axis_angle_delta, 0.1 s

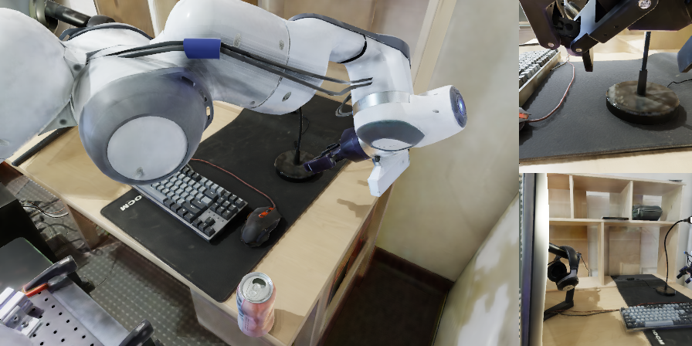R 697 -195 99, 9 71 -70, 99 -14 -1, 88. Camera 88 -468 616, 61 45 -65, 59 -81 -1

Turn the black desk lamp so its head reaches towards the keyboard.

position: 0.4 0.0 -0.1; rotation: -0.34 -0.80 -0.49 0.4; gripper: 8.8
